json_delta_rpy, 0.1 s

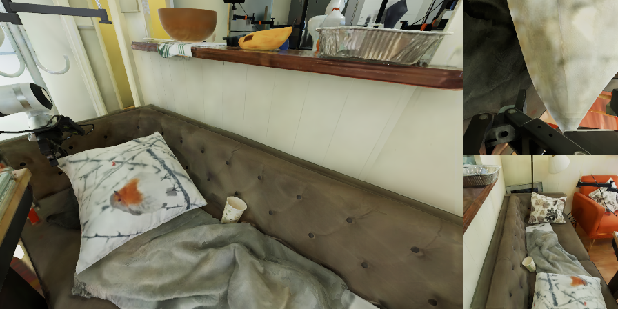R 130 382 190, 10 -76 -64, -11 -65 75, 88. Camera 378 -449 660, 45 70 -55, 85 -52 3

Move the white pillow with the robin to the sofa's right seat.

{"arm": {"rotation": {"roll": 0.0, "pitch": -0.1, "yaw": -0.1}}}
